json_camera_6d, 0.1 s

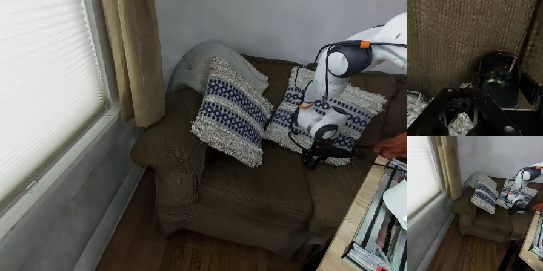R 585 151 1145, -5 77 64, -100 -8 1, 51. Camera 932, 6 -80 -60
{"arm": {"position": [0.585, 0.151, 1.145], "rotation": [-0.055, 0.637, -0.769, -0.997, -0.077, 0.008], "gripper": 0.051}}

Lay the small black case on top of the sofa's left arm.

{"arm": {"position": [0.586, 0.151, 1.143], "rotation": [-0.056, 0.637, -0.769, -0.997, -0.078, 0.008], "gripper": 0.010}}
